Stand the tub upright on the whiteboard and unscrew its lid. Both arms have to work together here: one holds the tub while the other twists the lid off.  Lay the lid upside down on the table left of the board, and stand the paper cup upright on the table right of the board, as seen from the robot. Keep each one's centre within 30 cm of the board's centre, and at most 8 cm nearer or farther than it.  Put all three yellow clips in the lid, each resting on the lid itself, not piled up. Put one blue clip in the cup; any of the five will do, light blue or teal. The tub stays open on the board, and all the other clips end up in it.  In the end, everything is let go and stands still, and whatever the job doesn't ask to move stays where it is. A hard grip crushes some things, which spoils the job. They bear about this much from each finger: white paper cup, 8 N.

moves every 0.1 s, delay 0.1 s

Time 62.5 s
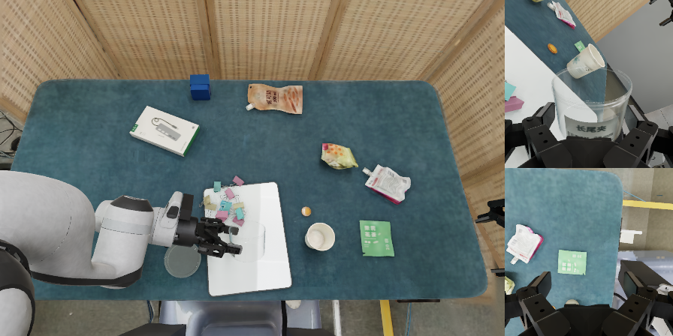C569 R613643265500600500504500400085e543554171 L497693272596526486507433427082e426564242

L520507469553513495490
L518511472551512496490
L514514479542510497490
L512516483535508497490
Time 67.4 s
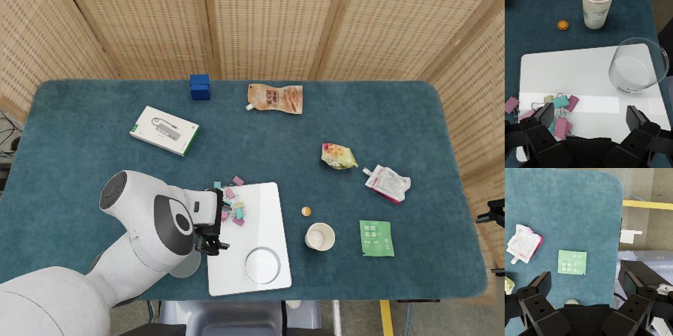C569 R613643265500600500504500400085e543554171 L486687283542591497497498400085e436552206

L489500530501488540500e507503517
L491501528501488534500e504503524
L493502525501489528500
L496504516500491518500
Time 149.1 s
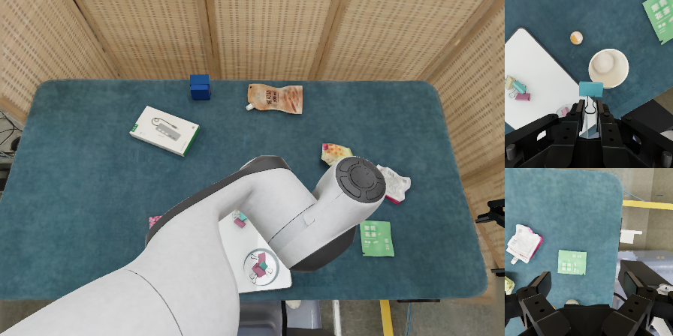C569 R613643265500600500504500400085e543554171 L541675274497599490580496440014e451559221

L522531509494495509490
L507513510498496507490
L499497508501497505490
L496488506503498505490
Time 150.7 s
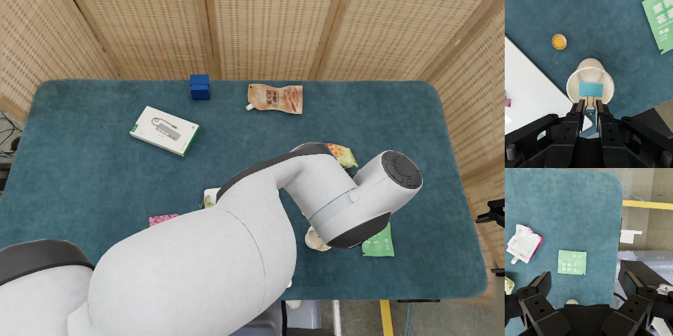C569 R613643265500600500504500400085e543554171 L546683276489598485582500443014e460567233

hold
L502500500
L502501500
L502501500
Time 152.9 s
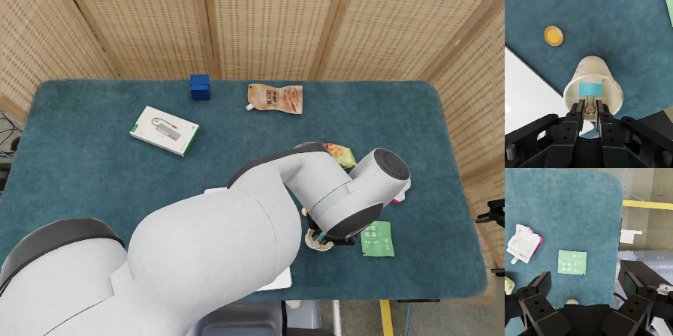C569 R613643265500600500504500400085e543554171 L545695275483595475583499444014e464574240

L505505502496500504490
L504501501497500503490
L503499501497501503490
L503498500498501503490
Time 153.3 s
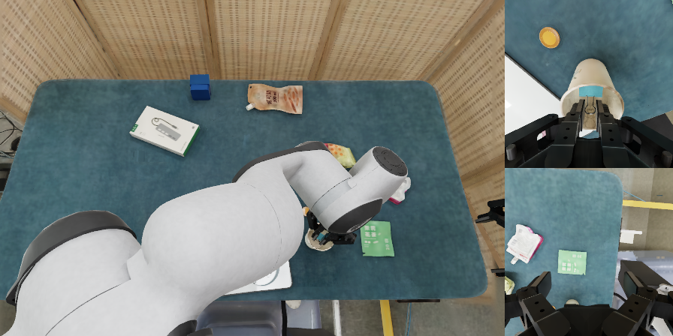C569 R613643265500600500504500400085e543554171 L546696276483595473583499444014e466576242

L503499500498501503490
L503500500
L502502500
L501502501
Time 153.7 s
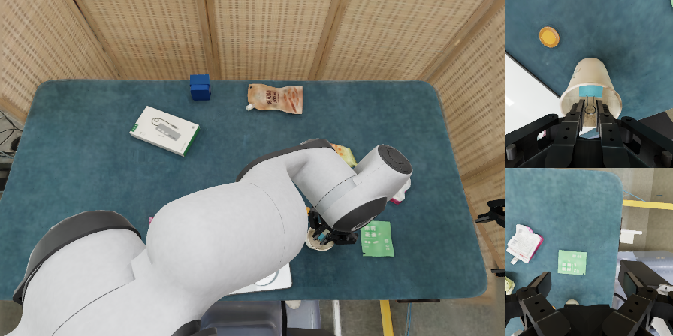C569 R613643265500600500504500400085e543554171 L546695276480594472582500443014e467577242

hold
hold
hold
L499498499
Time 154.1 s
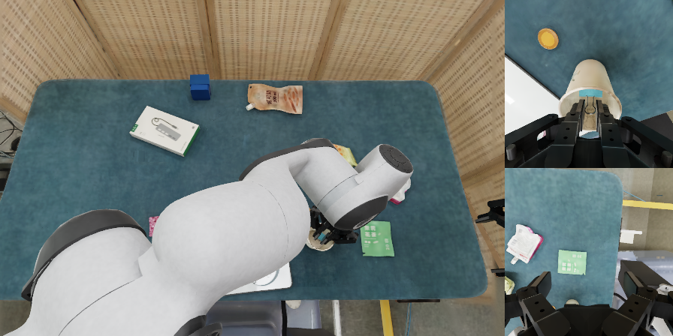C569 R613643265500600500504500400085e543554171 L547696276480594472582500443014e467578243

L499498499
L499498499
L499498499
L499498499
L499498499
L499498499
L499498499
L499499499
L499499498
L499499498
L499500498
L499500498
L499500498
L499500498
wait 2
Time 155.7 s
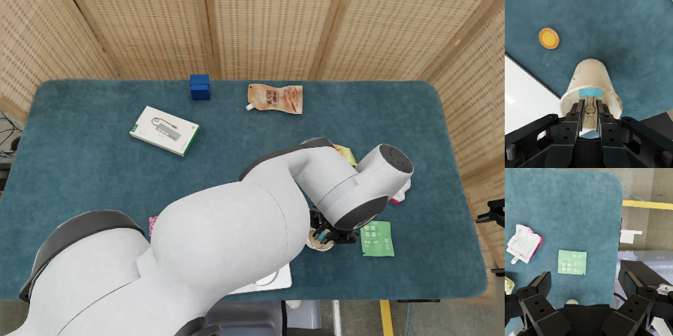C569 R613643265500600500504500400085e543554171 L546696276480594472582500443014e467578242

hold
hold
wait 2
L501500501500499500514
L501500501500499500505
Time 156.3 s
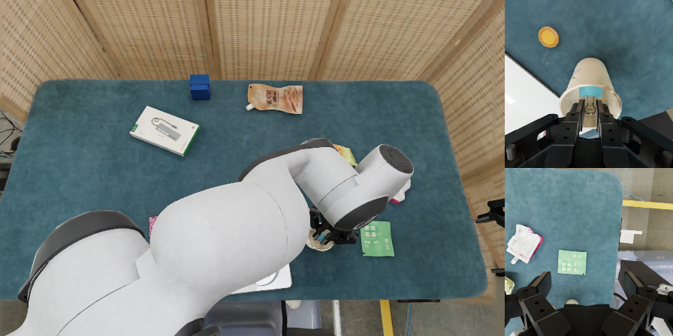C569 R613643265500600500504500400085e543554171 L546696276480594472582500443014e467577242

L500485501500499499505
L499469501
L486447504502500498500
L472429507504501497500
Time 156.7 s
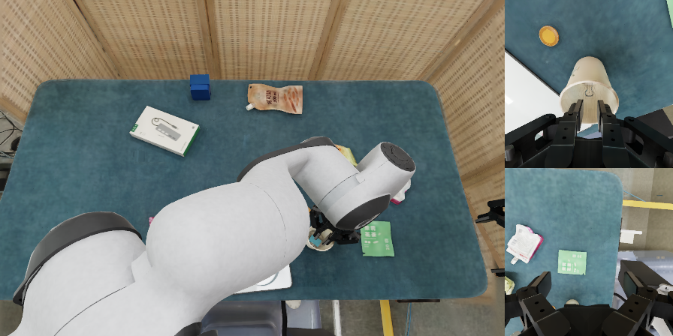C569 R613643265500600500504500400085e543554171 L547690276481594472583499444018e464574239

L446440512507502495500
L423457514510502493500
L403480515513503491500
L393496515515503489500
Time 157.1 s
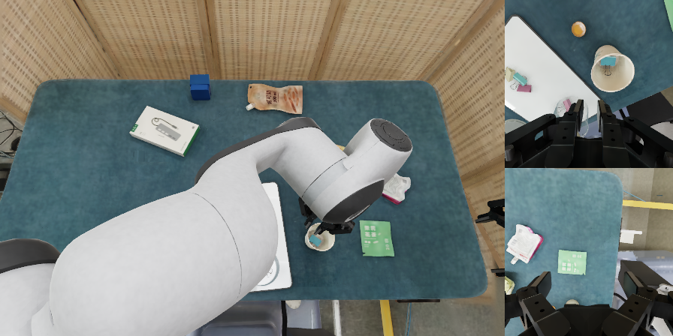C569 R613643265500600500504500400085e543554171 L531674281487597479581498442018e453562229

L393503514516503489540
L397503512516502489540
L418513508514502491540
L437524506512502492532
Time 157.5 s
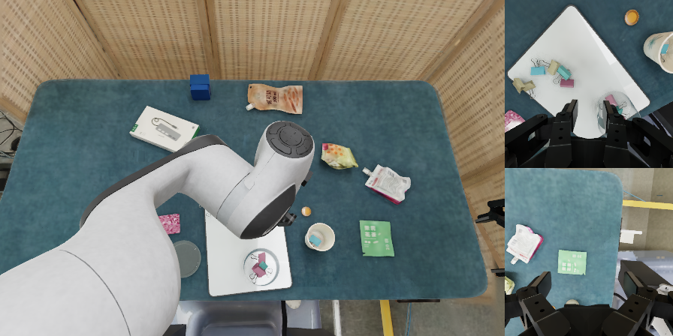C569 R613643265500600500504500400085e543554171 L501675287497600491580497440040e440554214

L464545502508502495523
L484562500505502497515
L497562500502502498506
L503558503
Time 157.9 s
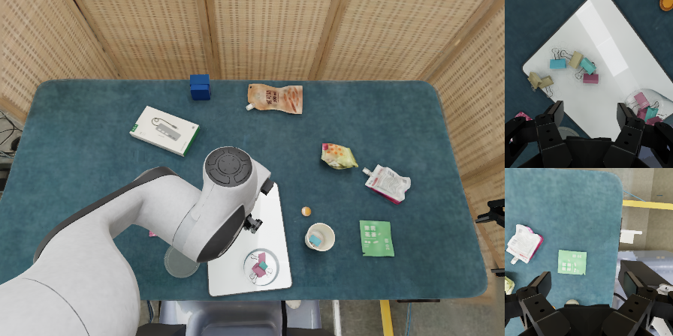C569 R613643265500600500504500400085e543554171 L491688286501600498580498439064e438553212

L505539507
L506523510
L505511511
L505504512
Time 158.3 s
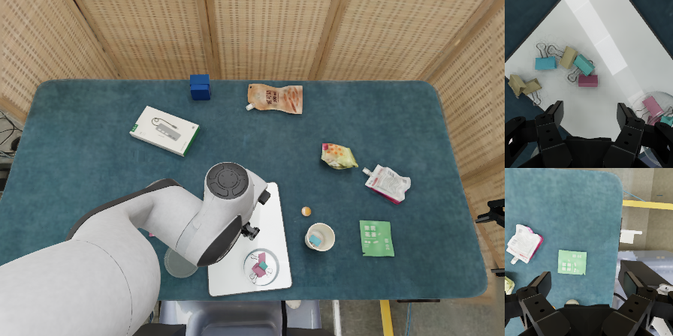C569 R613643265500600500504500400085e543554171 L491698285501600496578497438064e440555219

L505502512
L504502511
L504503508
L503504505
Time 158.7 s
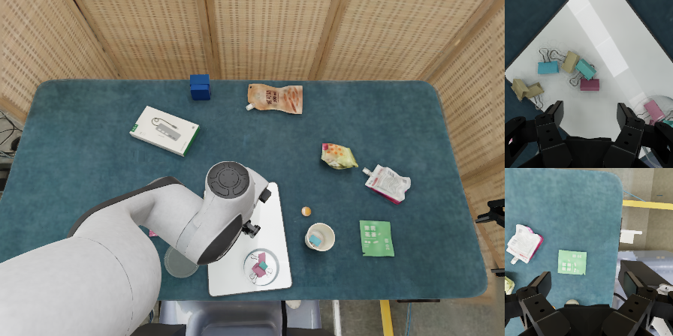C569 R613643265500600500504500400085e543554171 L492697287501600498578498438064e440555220

L502504502
L501503501
hold
hold
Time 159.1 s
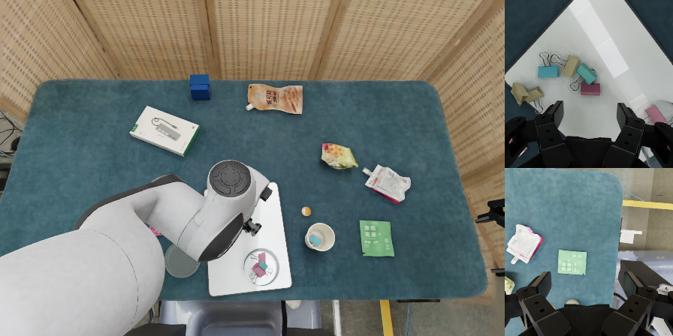C569 R613643265500600500504500400085e543554171 L492698288501600498579498438064e441556222

hold
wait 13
L500500498
L499500498
L499503498500500500479
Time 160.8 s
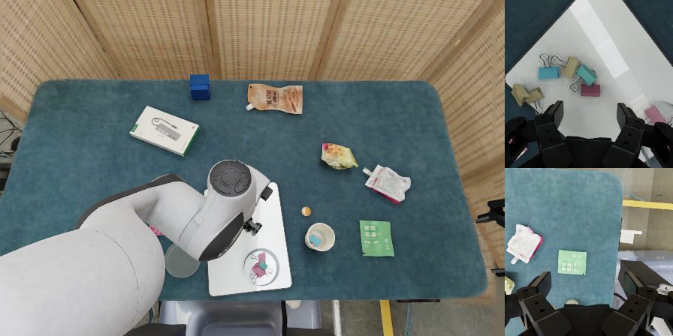C569 R613643265500600500504500400085e543554171 L493698288502600498579498438064e441556222

L498506498500500500479
L498514497501500501483
L499522497501501501493
L500528498
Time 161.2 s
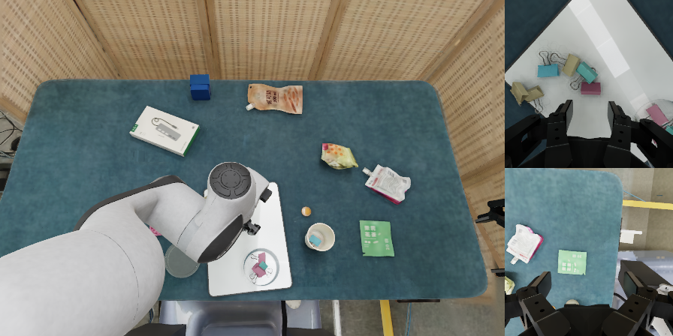C569 R613643265500600500504500400085e543554171 L491700287500600499578499438042e441556223

L502532499
L503532501
L503530502
L504523503
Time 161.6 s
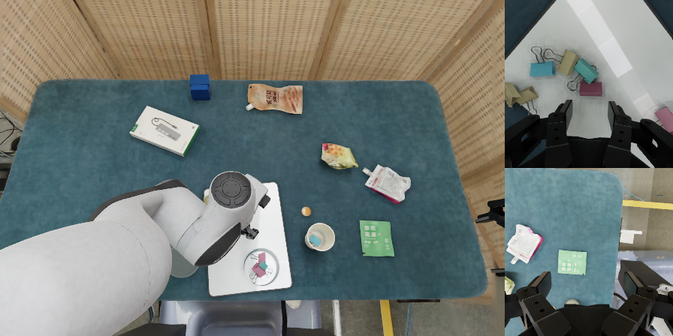C569 R613643265500600500504500400085e543554171 L491707286500600499578500437043e443558227

L505517504
L507511507
L508507509
L509506510
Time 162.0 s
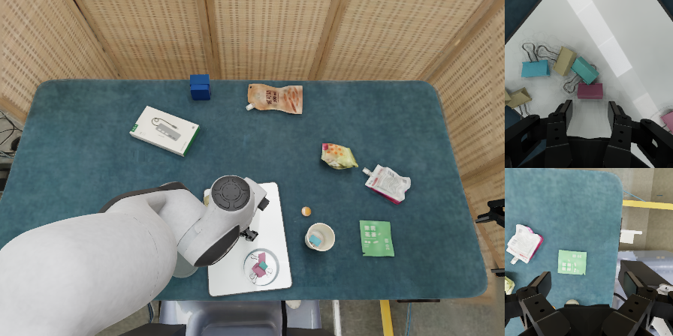C569 R613643265500600500504500400085e543554171 L491709286500600499578500437043e444559230

L508506509
L507506508
L505507506
L505507506500500500460
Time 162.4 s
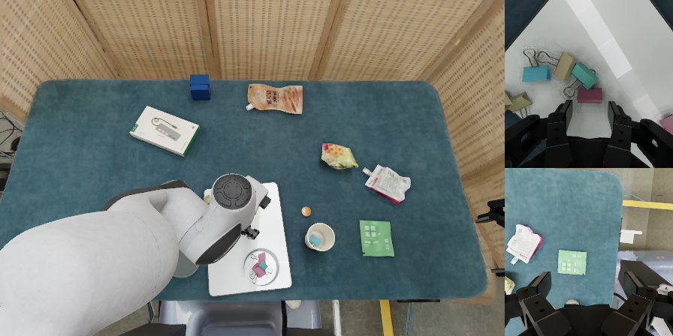C569 R613643265500600500504500400085e543554171 L492709287500600499578500437043e444560230

L504507505500500500460
L505507505500499500461
L505506505500499500470
L503506503500500500472
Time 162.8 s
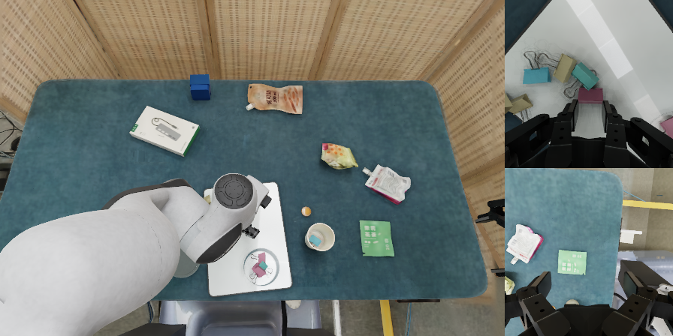C569 R613643265500600500504500400085e543554171 L492709288500600500578500438028e444560231

L502506501499500500472
L501505500499500500472
L500505499
L500505498
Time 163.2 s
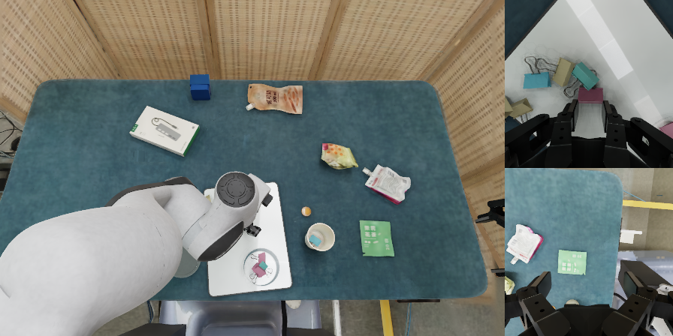C569 R613643265500600500504500400085e543554171 L493710289500600500578500438028e445560231

L499505498
L499505498
L499505498
L499505498
L499505498
L499505498
L499505498
L499505498
L499505498
L499505498
L497504495
L494504492
L490503486
L486501480
L483501476
L480500473
L482480476
L485460481
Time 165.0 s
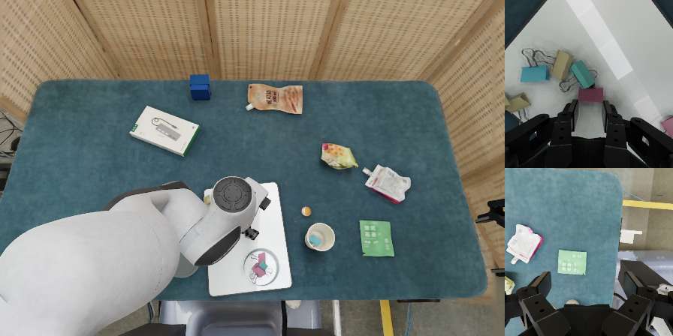C569 R613643265500600500504500400085e543554171 L491710285500600500578500438028e443559228

L491432482
L494409482
L511420460
L526440438
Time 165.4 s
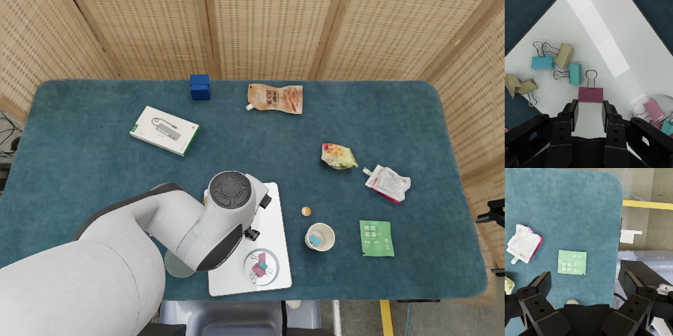C569 R613643265500600500504500400085e543554171 L493693283500600499580499439028e440554215

L537467421
L539487413
L523496435
L507498460
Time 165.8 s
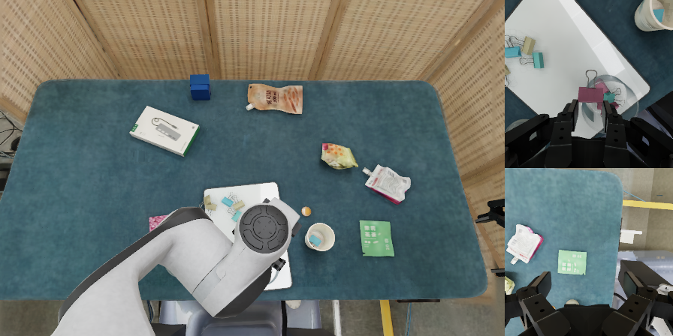C569 R613643265500600500504500400085e543554171 L508685262501600500577499436028e437551201

L493506482
L487514493
L487529495
L490543496
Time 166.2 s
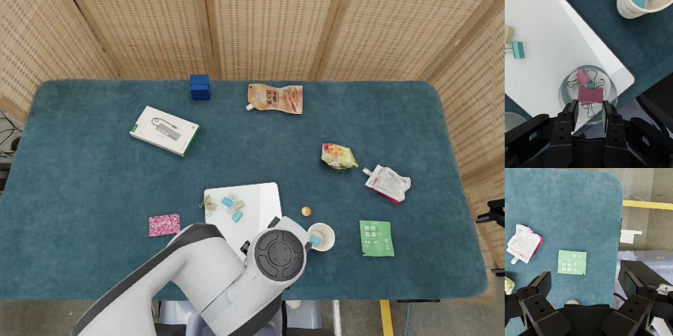C569 R613643265500600500504500400085e543554171 L509688258500600500578500437028e439552201

L492545497
L494541497
L495527497
L496514498
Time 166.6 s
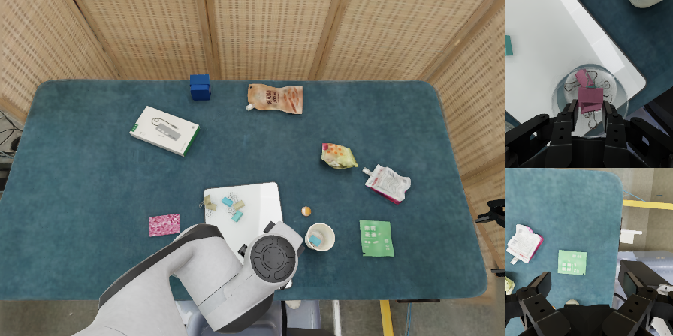C569 R613643265500600500504500400085e543554171 L507700257500600499578500437028e443553209

L496504499
L494502498
L494502498
L494502498
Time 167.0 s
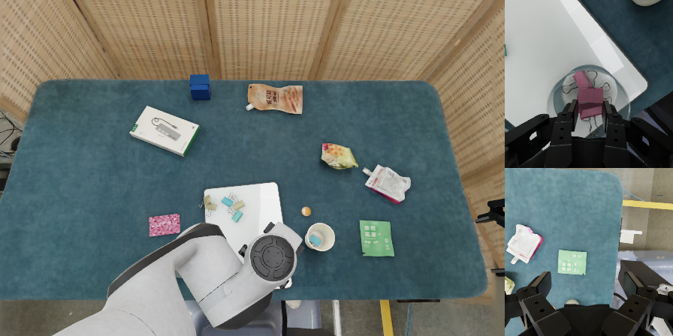C569 R613643265500600500504500400085e543554171 L508700258500600499578499438028e444554212

L494502498
L494502498
L494502497500500500514
L494501497500500500506
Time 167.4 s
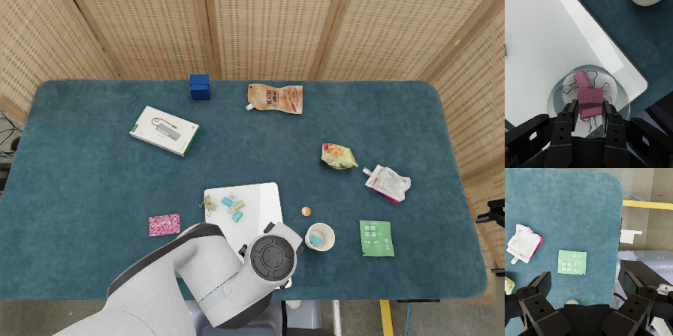C569 R613643265500600500504500400085e543554171 L508700258500600499578499438028e444554211

L494484498500500500506
L494467498
L491443506500511501500
L486422514501521501500
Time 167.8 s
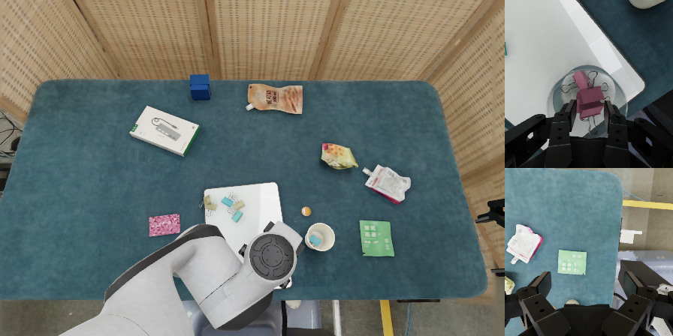C569 R613643265500600500504500400085e543554171 L508696258501600498578498437034e442553208

L481431528502538501500
L477449538501551500500
L474473542499560501523
L478490530498548502523
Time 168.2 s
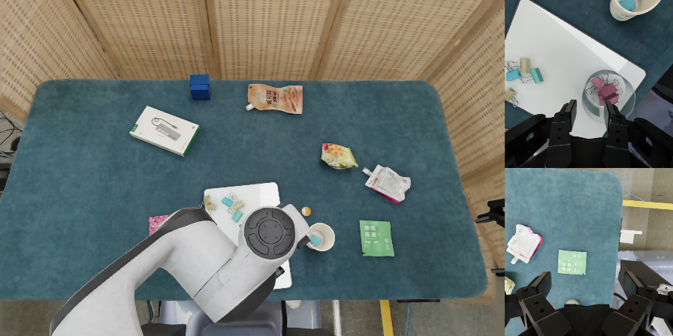C569 R613643265500600500504500400085e543554171 L504679270501600502544502410038e436551199

L480498532497551502519
L487500522497540502510
L487499530498549502500
L485498537498555502500
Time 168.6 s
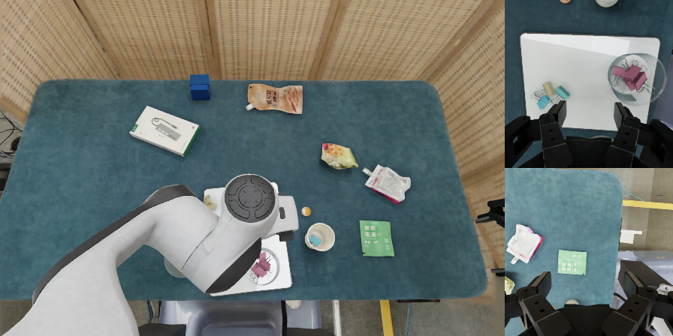C569 R613643265500600500504500400085e543554171 L499679280501600502501502400057e435551203

L487498531498545502500
L488501529498541502500
L488505527498540502500
L491526519498532502500
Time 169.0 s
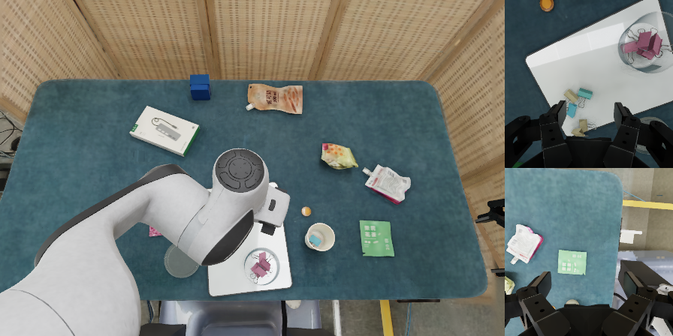C569 R613643265500600500504500400085e543554171 L496680290501600502458503409057e437552210

L493546513498522501500
L497555507498513501500
L499557503498508500500
L500538502499505500500
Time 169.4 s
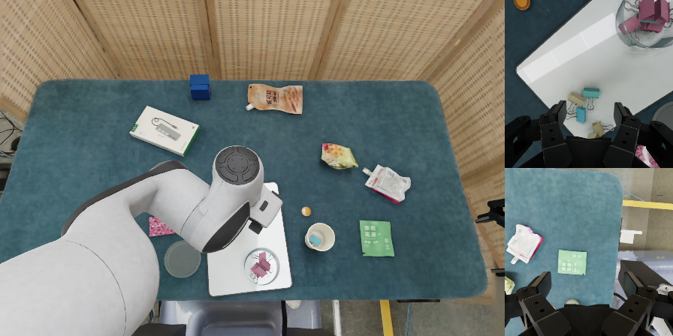C569 R613643265500600500504500400085e543554171 L494694292499600501444500417057e441555219

L499519503500504499500
L499503505500503499500
L499494506501503499500
L499491505501503500500
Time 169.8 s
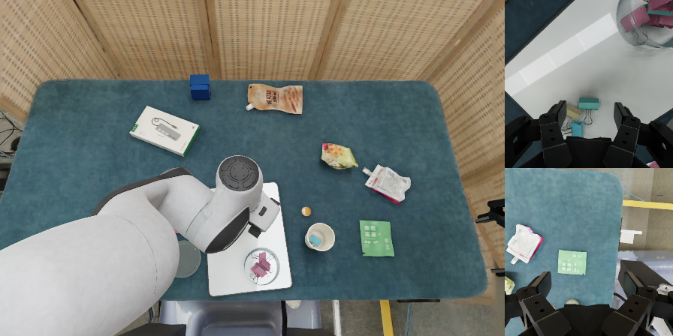C569 R613643265500600500504500400085e543554171 L494701292500600500443499418057e444558226

L498492504
L497493502
L496495500
L497496498
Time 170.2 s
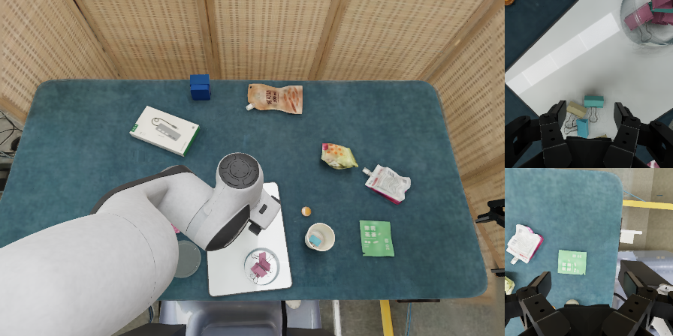C569 R613643265500600500504500400085e543554171 L495699294500600501441501419057e444558226

L497497497
L497498496
L498499496
L498500496
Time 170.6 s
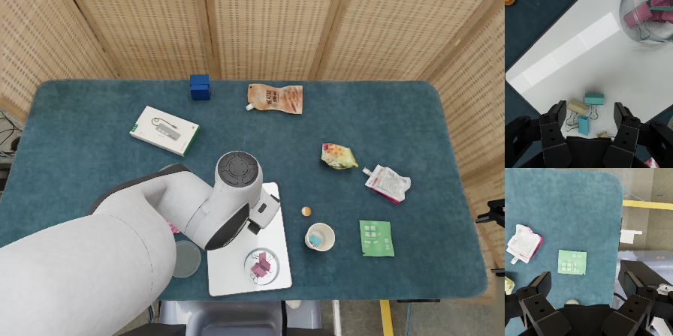C569 R613643265500600500504500400085e543554171 L494699294500600501441500419057e443557225

L499501497
L500501498
hold
hold
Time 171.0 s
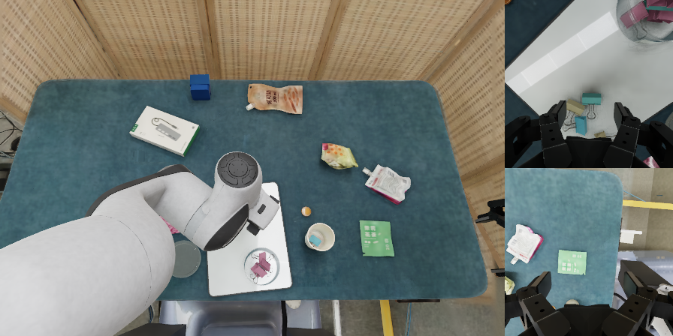C569 R613643265500600500504500400085e543554171 L494699293499600500441500419057e443557225

hold
L501503499500500499490
L501505499500499499490
L501513499501499499494
L502521499
L504527501
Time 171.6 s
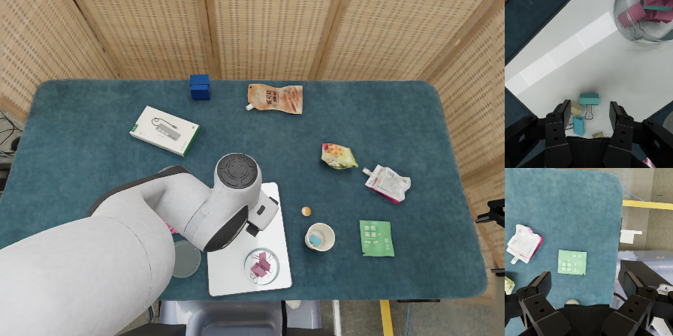C569 R613643265500600500504500400085e543554171 L493700292499600500441499420047e443558226

L505531502
L505532504501498498500
L506530505501497498500
L505524506502497498500
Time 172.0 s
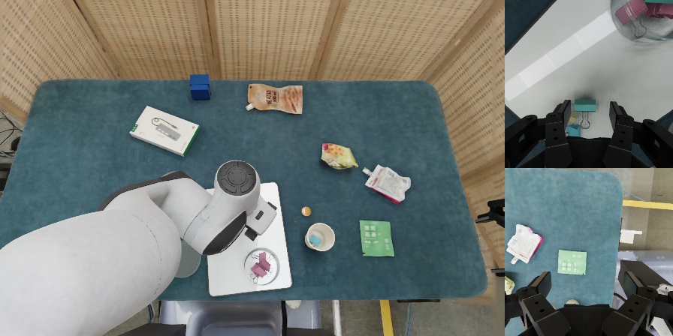C569 R613643265500600500504500400085e543554171 L493707291499600499440499420047e445559229

L505517507502497499500
L503512510502497499500
L501508512502497498500
L502506512502497498500
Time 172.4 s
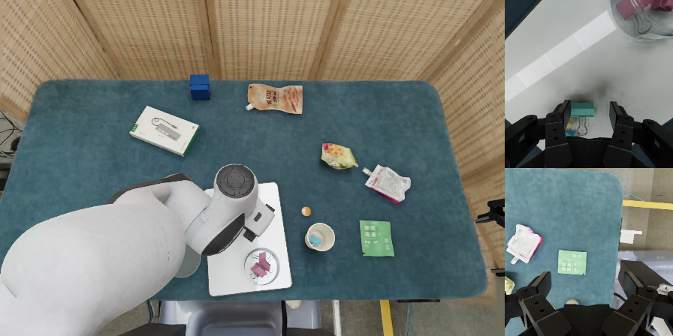C569 R613643265500600500504500400085e543554171 L492709291499600499440499420047e446561232

L502506512502498498500
L504506510502498498500
L505506510502498498500
L505506509502499498460
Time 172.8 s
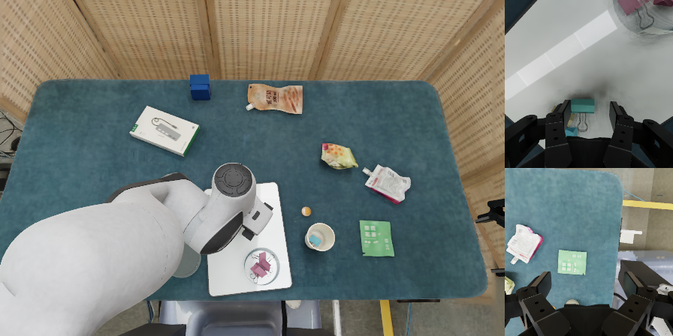C569 R613643265500600500504500400085e543554171 L491709292499600499441499419047e446561232

L505506509502499498460
L504507508501499499460
L502507505500499499467
L500508501499499500476
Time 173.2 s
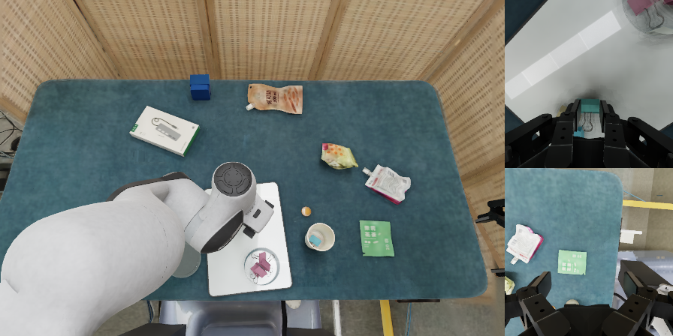C569 R613643265500600500504500400085e543554171 L492709294501600502441502419015e446561232

L499508500499499500485
L499508499499499500495
L499508499
L500508499
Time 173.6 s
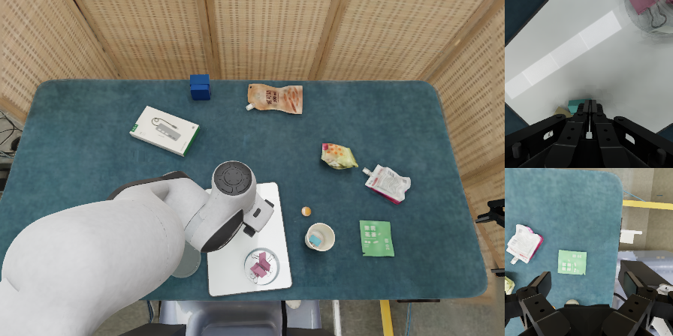C569 R613643265500600500504500400085e543554171 L492709294501600502441502419001e446561232

L499508499
L499508499
L499508499
L500508499
L500508499
L500508499
L500508499
L500508499
L500508499
L500508499
L500508499
L499508499
L500508499
L500504499
L499500500
L501489501
L502478503
L505470504499499500540
L508463504499500501540
L507467500498500501540
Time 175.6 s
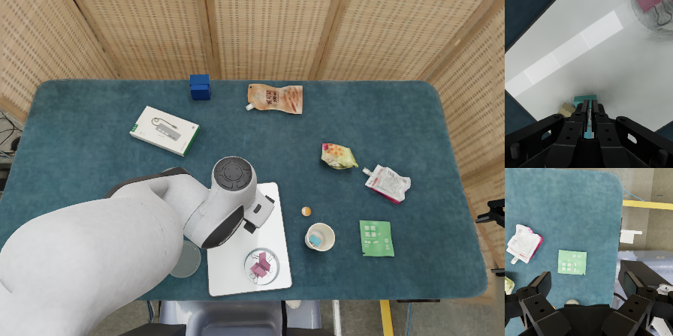C569 R613643265500600500504500400085e543554171 L493705297501600502442502419014e445560231

L506474496498500500540
L503482493498499500534
L501488492497499500525
L500491491497500500516
